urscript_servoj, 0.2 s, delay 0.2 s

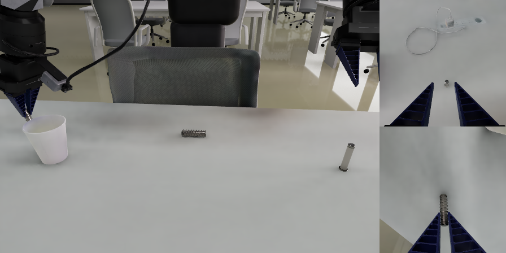R joints -79 -71 108 -91 99 -55 61, 330 -421 50, -5 -20 -98, 96 -27 1, 15. L joints 5 66 -11 -126 27 41 52, 420 301 172, 77 -16 -62, -21 -98 0, 39. Camera 884 7 334, -87 -5 -49, -5 100 0
servoj([-1.3787, -1.2443, 1.8887, -1.5805, 1.7312, -0.9530, 1.0582]) # right
rq_move(217) # right
servoj([0.0911, 1.1449, -0.1851, -2.2043, 0.4696, 0.7179, 0.9018]) # left
rq_move(160) # left

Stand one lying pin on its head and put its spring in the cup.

servoj([-1.3452, -1.0780, 1.8327, -1.6184, 1.9803, -1.2229, 1.1843]) # right
rq_move(255) # right
rq_move(157) # left
